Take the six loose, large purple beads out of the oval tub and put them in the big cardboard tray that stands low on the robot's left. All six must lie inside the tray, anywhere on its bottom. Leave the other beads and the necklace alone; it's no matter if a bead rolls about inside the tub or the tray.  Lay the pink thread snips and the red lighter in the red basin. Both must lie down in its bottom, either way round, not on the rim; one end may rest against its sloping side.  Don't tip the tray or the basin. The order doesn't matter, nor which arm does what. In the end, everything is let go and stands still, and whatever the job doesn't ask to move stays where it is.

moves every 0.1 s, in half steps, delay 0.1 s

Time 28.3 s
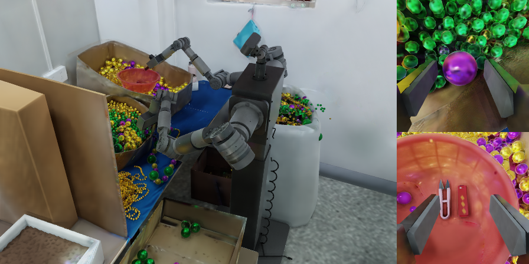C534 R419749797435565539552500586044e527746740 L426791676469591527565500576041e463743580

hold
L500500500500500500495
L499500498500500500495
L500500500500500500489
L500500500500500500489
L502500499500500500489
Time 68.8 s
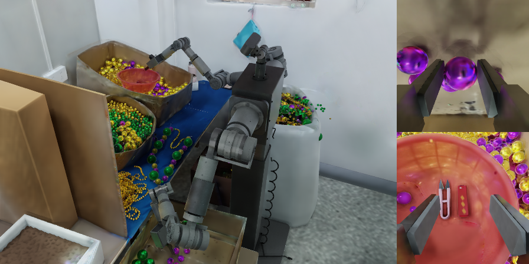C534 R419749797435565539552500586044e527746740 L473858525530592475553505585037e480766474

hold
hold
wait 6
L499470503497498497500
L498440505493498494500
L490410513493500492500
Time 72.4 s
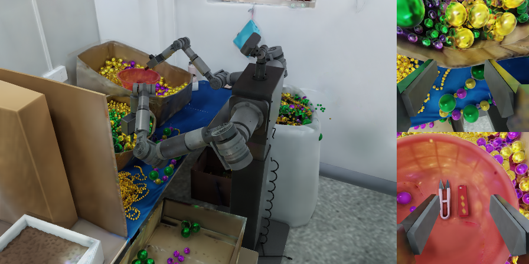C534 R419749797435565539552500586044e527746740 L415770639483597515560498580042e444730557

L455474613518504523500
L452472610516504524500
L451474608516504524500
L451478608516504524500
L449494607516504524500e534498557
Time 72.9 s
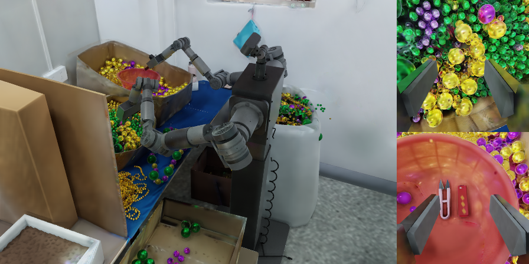C534 R419749797435565539552500586044e527746740 L402765666465588531563498578042e449727571

L452510606516504524500e539506558
L472524580512504514500
L482524551508502510500
L491512525504500505500
L502506506
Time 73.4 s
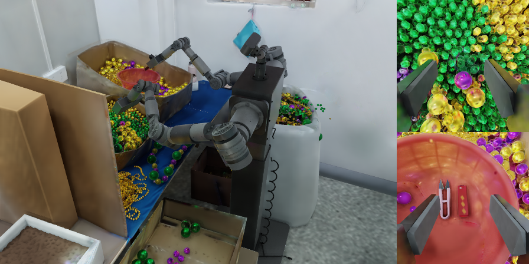C534 R419749797435565539552500586044e527746740 L391766687452576543565499576042e456726581

hold
hold
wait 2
L501524497497500497500
L500548496493502492500
L500554496494502491500
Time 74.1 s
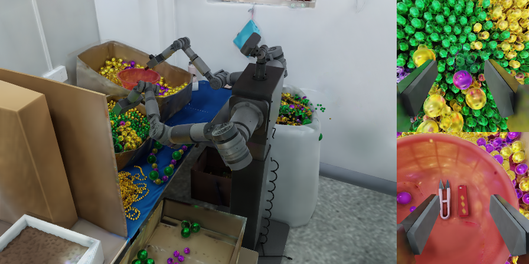C534 R419749797435565539552500586044e527746740 L392772686454579540566500575042e457727583

L501548497496500495500
L501542497
L502536499
L500530500
L502524499
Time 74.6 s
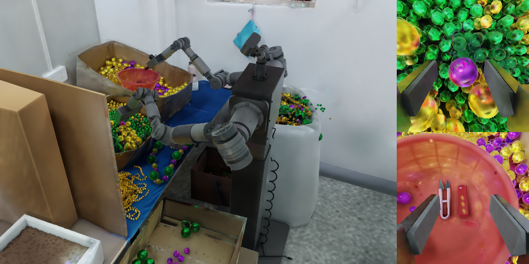C534 R419749797435565539552500586044e527746740 L392782686456581539566500575042e458728584

L502512499
L500504500
hold
hold
hold
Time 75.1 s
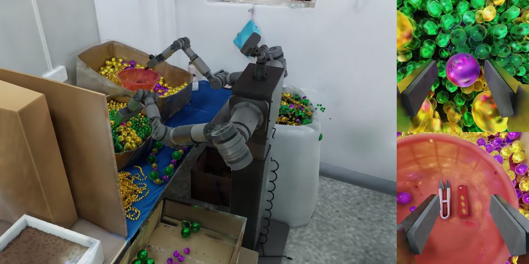C534 R419749797435565539552500586044e527746740 L392783686456581539566500575042e459729584

L500500500500500500495
L500500500500500500495
L500502500500500500489
L500502500500500500495
L503500501500500500489
L500500500500500500495
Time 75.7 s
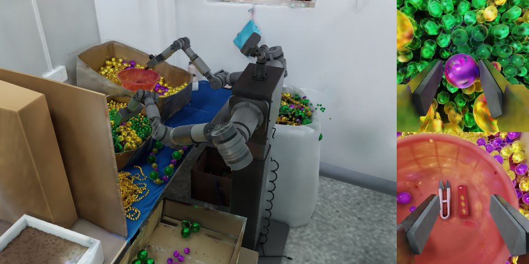C534 R419749797435565539552500586044e527746740 L392783686455581539566500576029e459729584

L500500500500500500489
L500500500500500500495
L500500500500500500489
L500500500500500500495
L500500500500500500495
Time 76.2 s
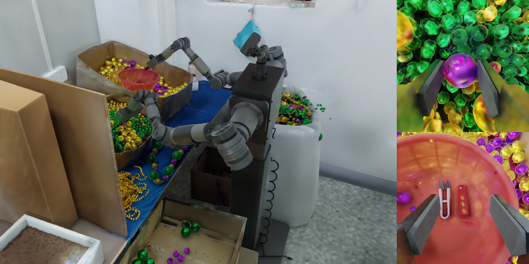C534 R419749797435565539552500586044e527746740 L392783686455581539566500576029e459729584

L500500500500500500495
L500500500500500500505
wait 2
L500480500
L500460500
L506442487498500494500
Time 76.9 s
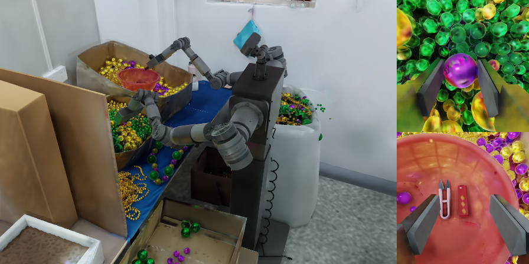C534 R419749797435565539552500586044e527746740 L393781686456581538566500575029e458728584

L510430477494498490500
L523440445490496485500
L540456417485498480500
L545486404485498480500
L547514392485496480500
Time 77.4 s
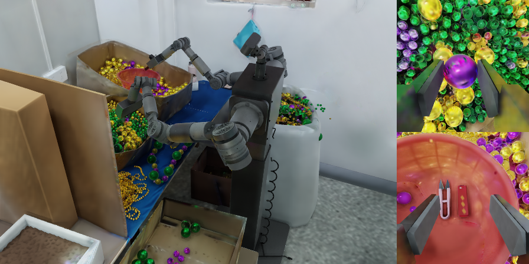C534 R419749797435565539552500586044e527746740 L401769673468590529565498576029e454724580

L549520392485496478500
L547526388484494476500
L551522391485496478500
L551524391485496478500
L550522389485496478500
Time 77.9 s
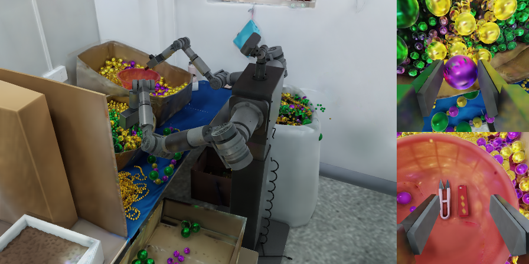C534 R419749797435565539552500586044e527746740 L416773643487598514561497579029e449733566

L551522391484496476500
L551524391484496476500
L553524392485496478500
L553524390485496478500
L553524390484496476500
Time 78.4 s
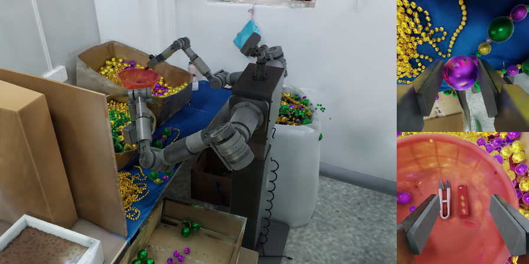C534 R419749797435565539552500586044e527746740 L431779614509600498558496581029e448743552

L553524392482496477500e495526429
L553524392483496479500e493518419
L548524385483496479500
L553524386482496477500
L554532389482494477500e506518409
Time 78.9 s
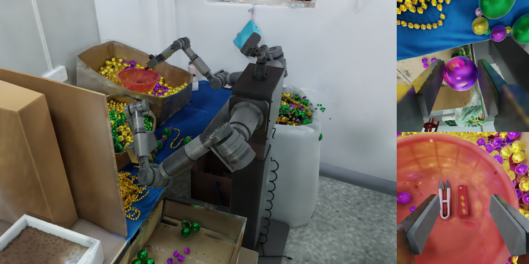C534 R419749797435565539552500586044e527746740 L446784585530594483555497584029e448751534

L557540395484494476500e504508397
L553550392482496483500
L554558398487498488500
L558570409491500495500e528514398
L559580416494500500500e528504394
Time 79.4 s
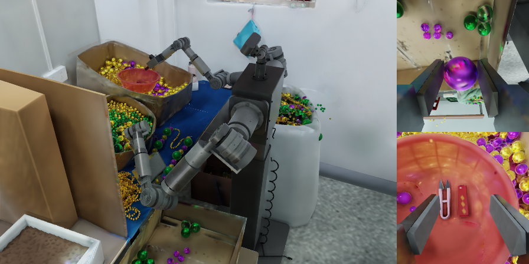C534 R419749797435565539552500586044e527746740 L462799557545585473552499586029e455759509

L554588420491502504500
L555596432493502503500
L553602444494502502500
L549608450494502502500
L539614458500502506500
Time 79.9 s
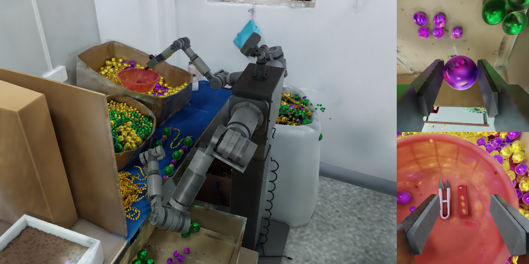C534 R419749797435565539552500586044e527746740 L473822543541586469553505585029e465764492

L534618467506500509500
L527618472508500510500
L517616478509500511500e570536471
L514588481505500507500e561536486
L515564490503498503500
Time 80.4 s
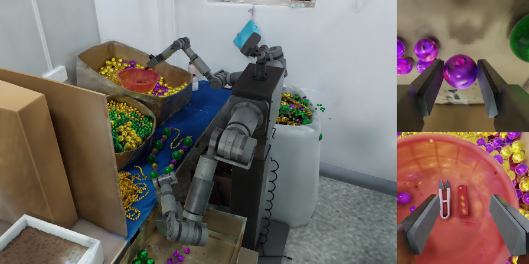C534 R419749797435565539552500586044e527746740 L478852535532591475553505585029e479771481

L509532496501500502514
L505508496500500500513
hold
hold
hold
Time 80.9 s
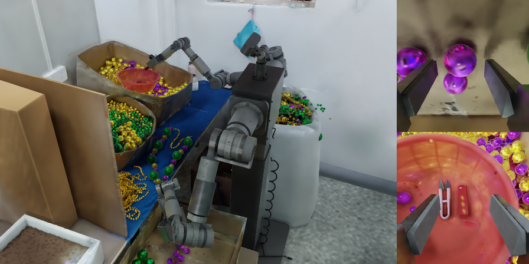C534 R419749797435565539552500586044e527746740 L479858535531592476552505585042e483773481

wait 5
L501476502497500497500
L499454503496500495500
L493428509495500493500
L491406510492500490500
L488402513493500492500
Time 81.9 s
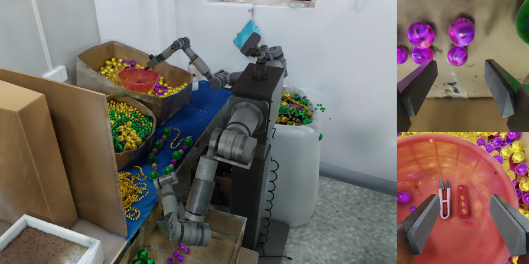C534 R419749797435565539552500586044e527746740 L481847534536589471553506585042e480772482

L490404513493500492500e470494532
L491428510495502493500e476496527
L492454512498500496500
L495476504
L497494503
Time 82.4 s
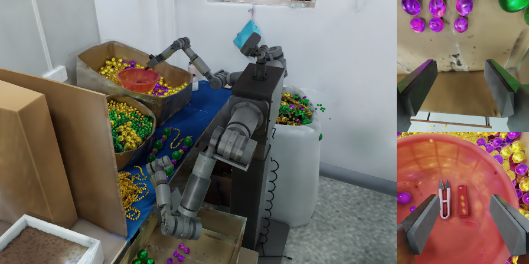C534 R419749797435565539552500586044e527746740 L479828536542584466553507584042e474770488

hold
hold
hold
hold
hold
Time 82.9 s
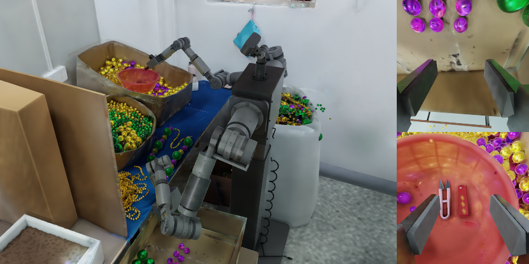C534 R419749797435565539552500586044e527746740 L479827537542585467553507585042e473770488

hold
hold
hold
hold
hold
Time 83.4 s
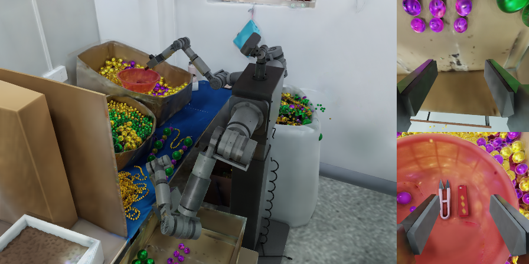C534 R419749797435565539552500586044e527746740 L479827537542585467553507585042e473770488

hold
hold
hold
hold
hold
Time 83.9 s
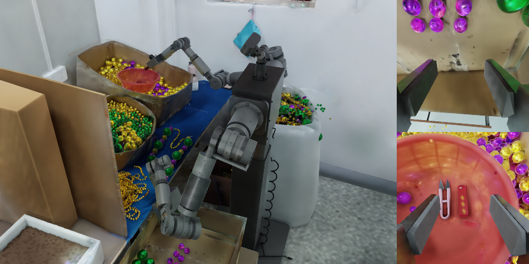C534 R419749797435565539552500586044e527746740 L479827537542585467553507585042e473770488

done
